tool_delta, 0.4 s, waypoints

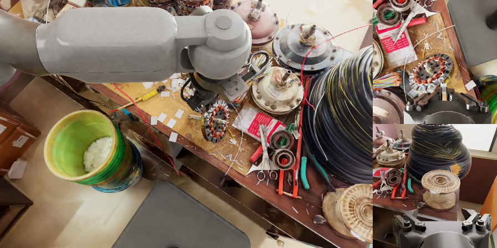R 366 577 -198, 28 58 77, 95 -4 -32, 89. L 33 590 232, 0 100 0, -79 0 -61, 10. Camera 737, -2 95 32, 100 2 0

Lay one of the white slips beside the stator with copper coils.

L578474506500500514490
